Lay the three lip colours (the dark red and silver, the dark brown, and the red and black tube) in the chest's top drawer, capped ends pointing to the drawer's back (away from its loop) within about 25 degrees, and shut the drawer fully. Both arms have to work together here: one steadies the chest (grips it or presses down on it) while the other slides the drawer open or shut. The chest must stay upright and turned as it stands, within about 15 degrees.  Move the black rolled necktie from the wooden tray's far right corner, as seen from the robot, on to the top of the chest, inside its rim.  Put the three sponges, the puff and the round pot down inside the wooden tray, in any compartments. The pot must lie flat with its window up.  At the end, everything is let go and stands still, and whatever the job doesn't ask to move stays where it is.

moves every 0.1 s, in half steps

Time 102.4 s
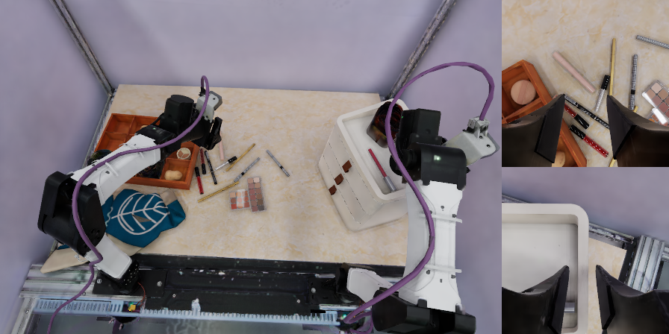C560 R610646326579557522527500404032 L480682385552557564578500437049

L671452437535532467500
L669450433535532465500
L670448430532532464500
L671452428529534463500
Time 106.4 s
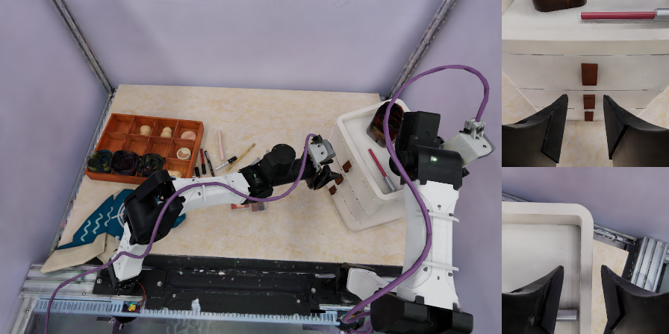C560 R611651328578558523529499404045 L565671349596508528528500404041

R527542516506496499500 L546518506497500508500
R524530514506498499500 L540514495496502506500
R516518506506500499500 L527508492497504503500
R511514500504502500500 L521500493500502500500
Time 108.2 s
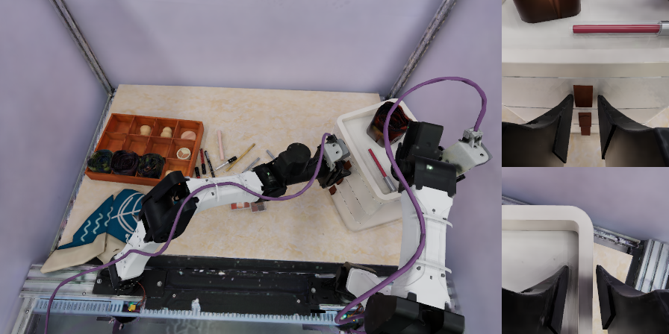C560 R615658329579558522527500404033 L573671349596509527527500404028

R500502500500500500468 L499500503500500500474
R498500505500498500486 L500500500500502500481
R498500505500498500486 L500500500500502500481
R498500505500498500486 L500500500500502500481
R497500503
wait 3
L490492491501504497490
L478486486504506494490
L450486476504506494490
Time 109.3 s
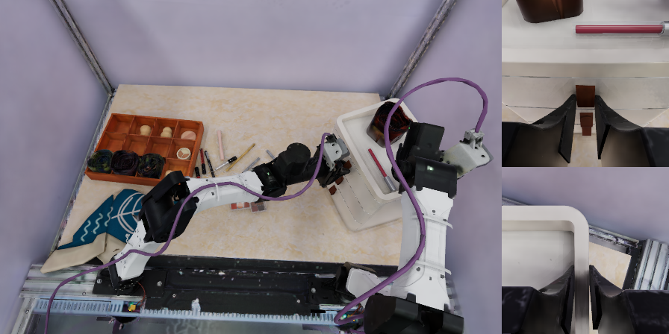C560 R616658328579558522527500404015 L572671350596508528528500404020

L422488467504506494490
L400490462
L392492460503504501490
L395492461
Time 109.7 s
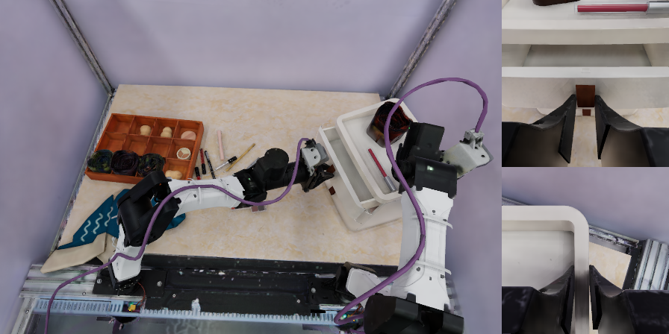C560 R616658328579558522527500404015 L559672346596507527527500404020

L397494461
L408496465501504502490
L420500468
L438500473501502502490
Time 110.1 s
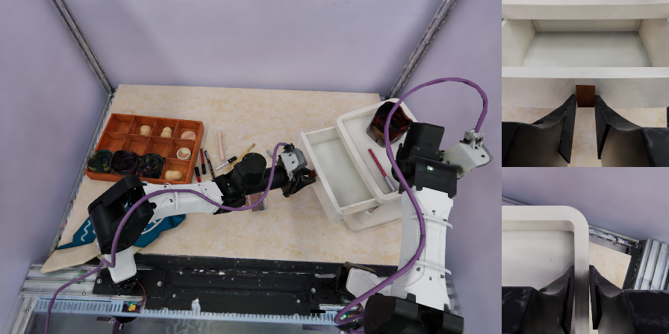C560 R616658328579558522527500404015 L547672343596508527527499404020

L448504477
L460504483502500504490
L465506485
L473506488
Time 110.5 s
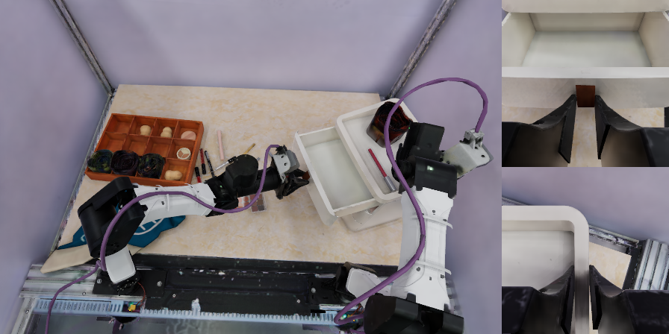C560 R616658328579558522527500404015 L543672341596508527527499404020

L475506489
L478506490
L478506490
L478506490
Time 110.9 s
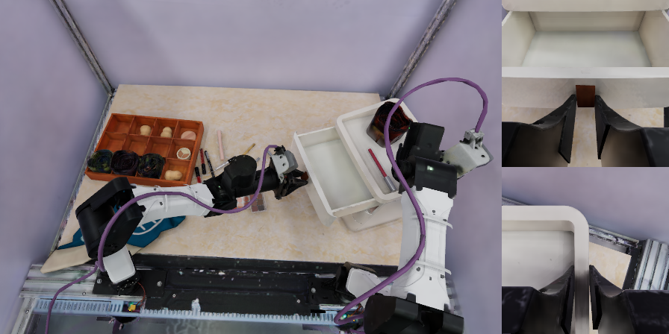C560 R616658328579558522527500404015 L542672341596508527527499404020

L483506490
L490506493
L497506499
L498506501
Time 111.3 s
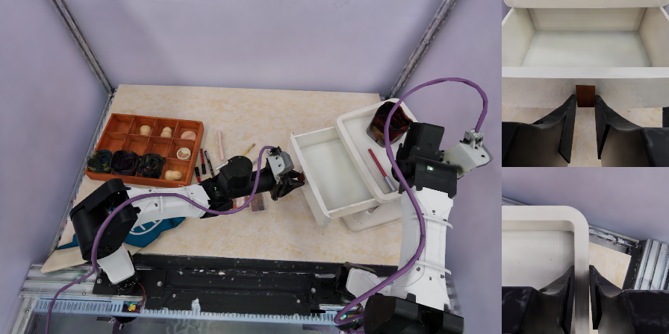C560 R616658328579558522527500404015 L540672341596508527527499404020

L498504501
L498504501
L498504501
L499504503
L501504502
L501504502
L501504502
L501504502
L501504502
R501500502500500500531 L501504502499498503521
R501500502500500500531 L501504502499498503521
R501500502500500500528 L500504500499498503520
R503500492 L502492499496500495500
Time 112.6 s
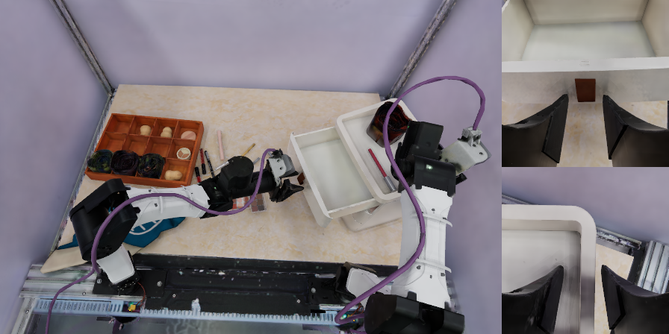C560 R615658330578558524529500404045 L539674340596512526526503404040

R502500490 L504486500494500492500
R502500490 L504484500494500492500
R502500490 L504484500496498491500
R502500490 L504484500497498493500
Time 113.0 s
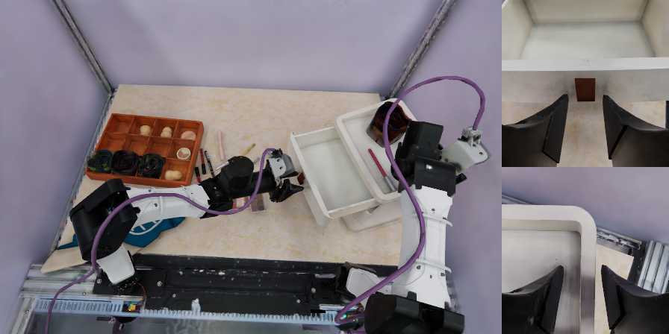C560 R615658330578558524529500404045 L539674340596512527527501404040

R502500490 L504484500499500492500
R497490484495502502500 L490486493501502493500
R496480477490502502500 L476486486502504495500
R494454481491500504500 L440504488498496501500
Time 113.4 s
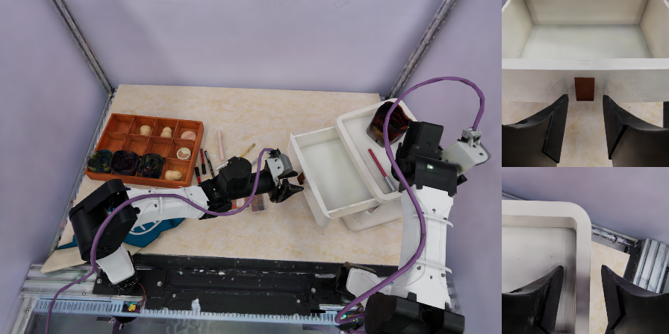C560 R615657328578559522529497404045 L538674339596511527527499404040

R494430492493496503500 L410508490496490506500
R491434500490488507500 L376498492495476509500
R487450499485480511500 L351494501491464510500
R471472504473460519500 L324500504488448516500
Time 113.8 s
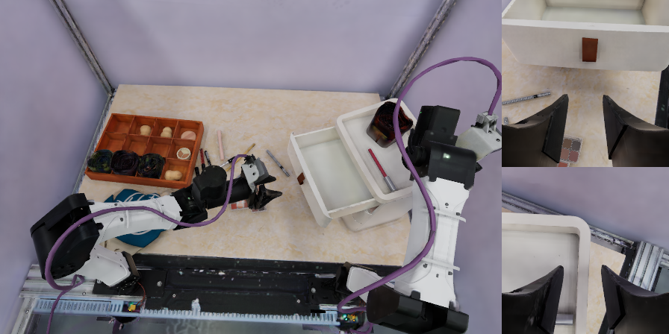C560 R614646328576560525533497406045 L520672336593513535535498407040

R460484509464442523500 L310510506484438523500
R448492517461422526500 L300520508482430528500
R439500521459408527500 L293532507479424531500
R436504524464398527500 L288542507476420535500
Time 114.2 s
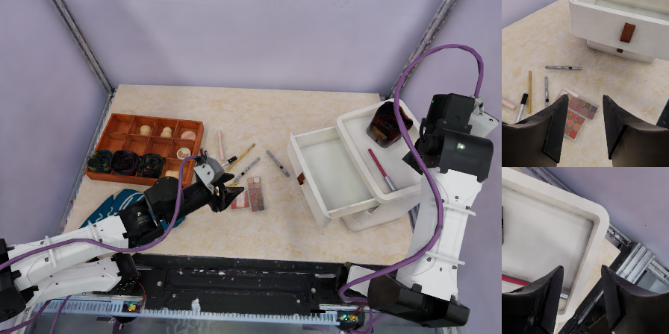C560 R608644331559573536562488422045 L493664335578514561562495421040

R433506528469390525500 L285552504471418537500
R434506534480386520500 L286554502469418538500
R433504537489384516500 L287550499469420538500
R433498541500384511500 L297532492469428534500
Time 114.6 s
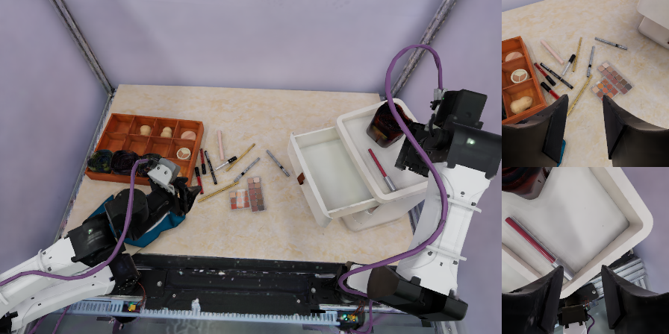C560 R601645333534582547589489456045 L468664334555524580583494445040

R435492546510386509500 L310512486471438528500
R441490544516396506500 L315506484472444526500
R446490542520408504500 L318506481472450526500
R455492536520426504500 L333504480474454520500
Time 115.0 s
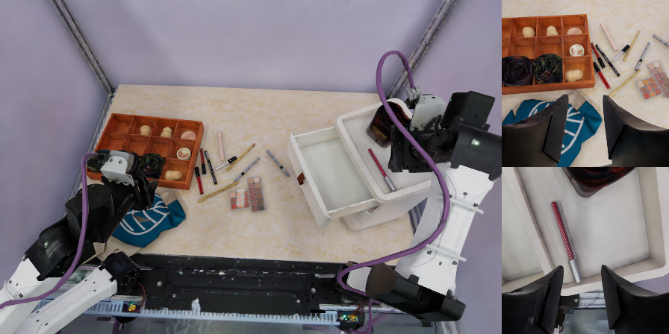C560 R594645337506582558600492500045 L439660335523533592597495478040

R463494530517442503500 L355500479476462515500
R473498523515458504500 L397500480479476512500
R478500519511468504500 L429498484483488510500
R485500515509478505500 L466498489487500506500
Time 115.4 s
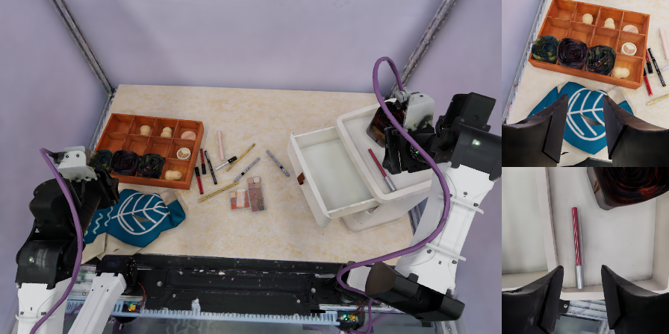C560 R590645339492579561597493522045 L414658334491539592599499511040

R489498514509484505500 L480500496489504505500
R492498512507490506500 L486500498490502502500
R495500509506494504500 L484498498492498501500
R495500509504496505500 L490496498493500503500
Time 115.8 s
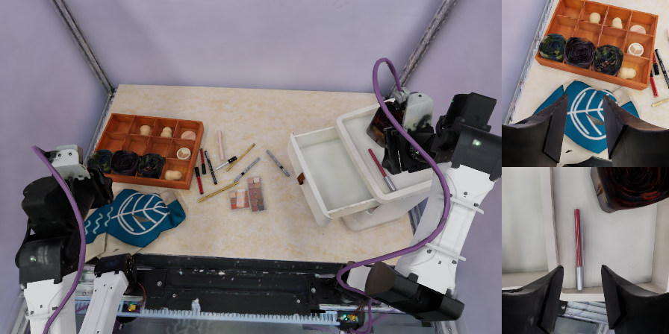C560 R590645339491579561597493524045 L410658334487540591599498514040

R495500509504496505500 L497498497493502503500
R496498511506496504500 L501498497493506503500
R495498509506496504500 L503500497493506503500
R495498509506496504500 L501500497493506503500
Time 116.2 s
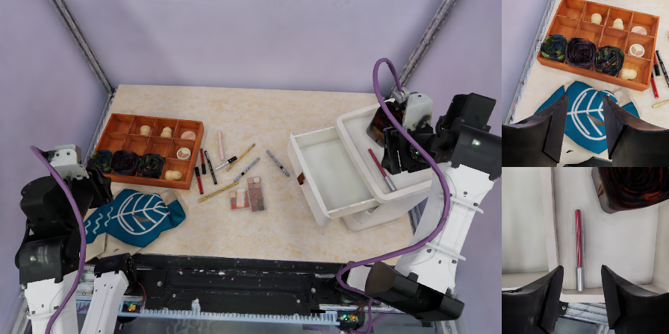C560 R590645339490578561597493525045 L410658334487540591599498514040

R497498508505496502500 L503502497493504503500
R498496505 L501502497493504503500
R499496503 L501504497495502502500
L499504498
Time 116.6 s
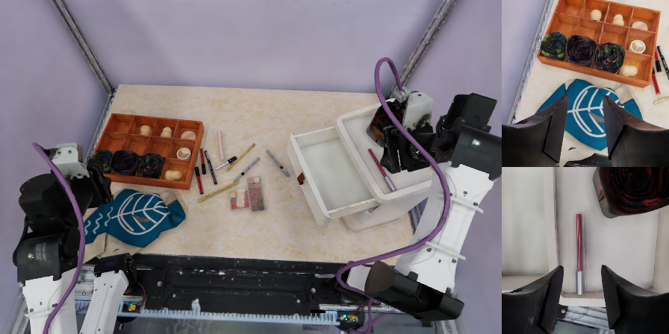C560 R589645340488577563596494526045 L410658334488542590599500513040

hold
hold
hold
hold
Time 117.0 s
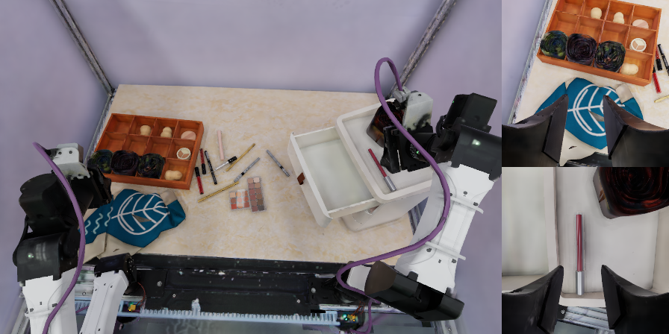C560 R589645341488577563596494526045 L410658333488543590599500513040

R501514502492504501485
R505526506486508502485
R503550516476508504489
R503570527468508506500
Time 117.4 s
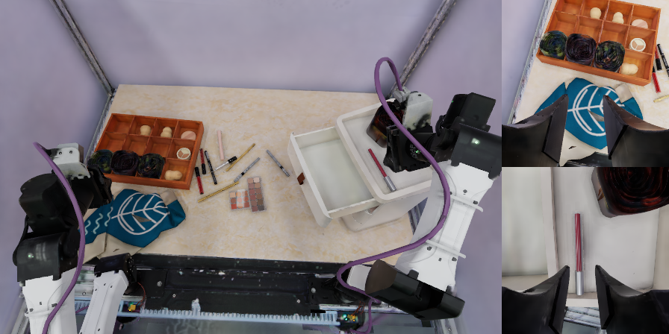C560 R590647341488579560597495525031 L410658333489543590599500512040

R499580533461506502500
R498574534463506497500
R498556525471504493500
R498542516477504493500
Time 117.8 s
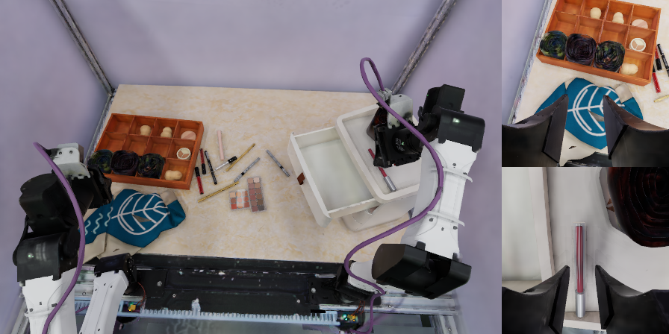C560 R589656346487587548596500527031 L410658333488543590599500513040

R498532510483502497500
R494528511486500498500
R493522508488500499500
R494520507490500498500
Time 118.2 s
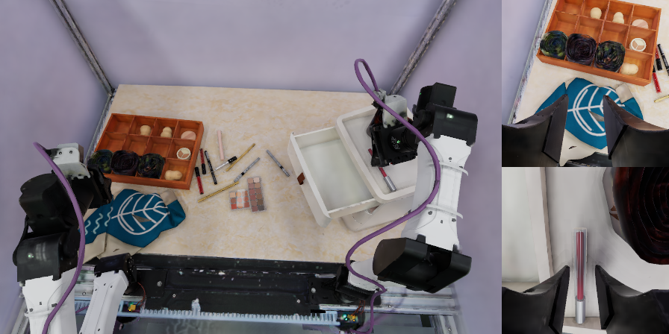C560 R588658347487588545596500528031 L410658333488543590599501513040

R497516503491502500500
R499514503491504500500
R499514503491504500500
R499514503491504500500
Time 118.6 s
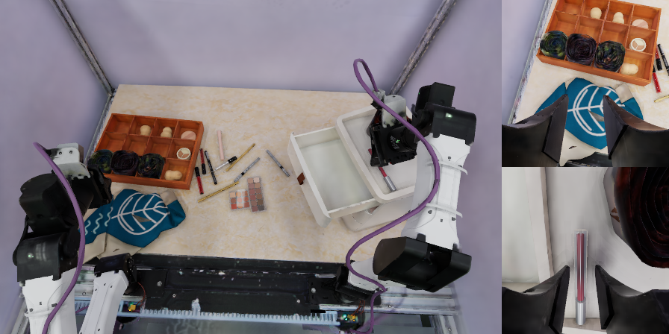C560 R588658347487589545596500528031 L410658333488543590599501513040

R501512502493502499500
R500508500
R501504497
R499504498
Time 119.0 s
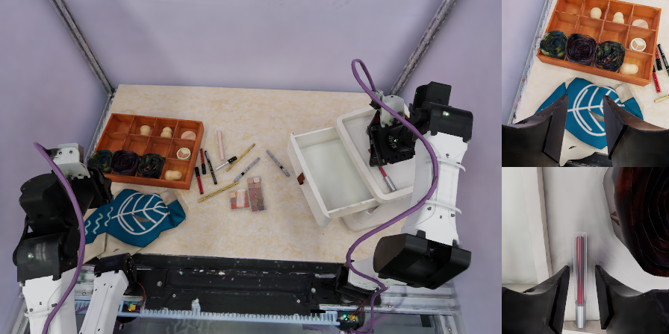C560 R588660348488589543596500527031 L410658333488543590599501513040

R499504498
R501504497
R499504498
R501504497
R499504498
R499504498
R499504498
R499504498
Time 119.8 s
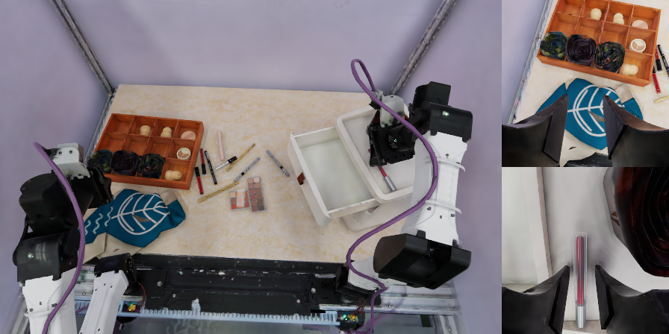C560 R588660348488590543596500527031 L410658334488543590599501513040

R501504497498500501470
R501504497498500501470
R498504496498500501481
R498504496496500502488
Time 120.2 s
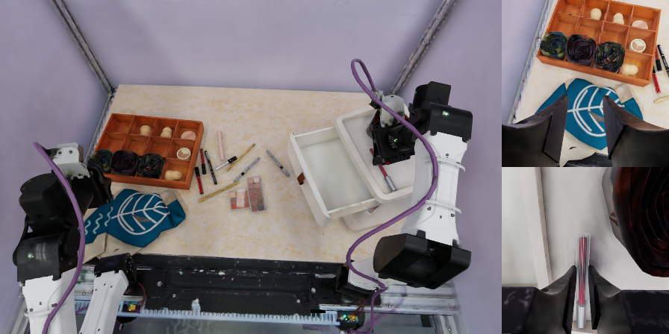C560 R588660348488590543596500527014 L410658334488543590599500513040

R498504496496500502488
R498504496496500502488
R498502496
R498502496
R498502496
R498502496
R498502496
R498502496
R498502496
R498502496
R498502496
R498502496
R498502496
R498502496
R498502496
R491490491496500506490
R482478484495500509490
R478456486500496509490
R475436487506492508490
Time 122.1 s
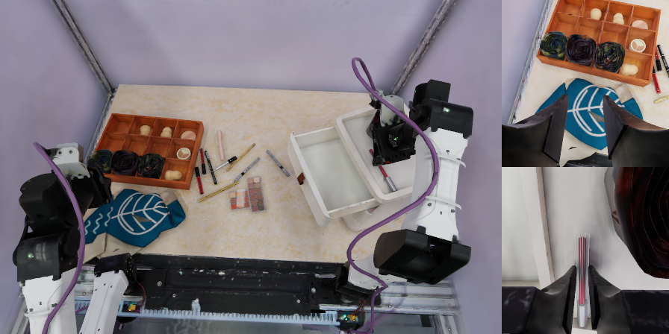C560 R587659347487591539596503527013 L410658334488543590599500513040

R460422503516478506490
R446416517524464505490
R420424538535440504490
R405432551542422505490
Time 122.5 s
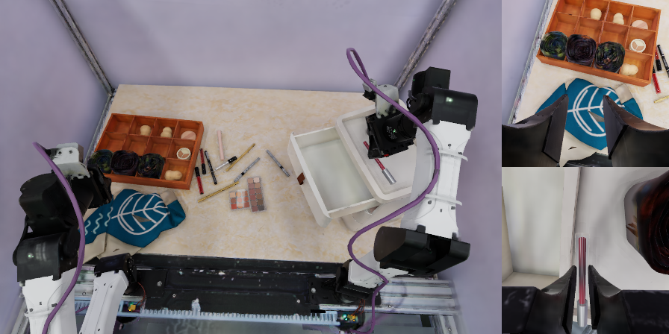C560 R580652349478589541591503542013 L410658334488543590599500513040

R399438549548406505490
R398434546554400504490
R403432543564396500490
R403428543568396496490
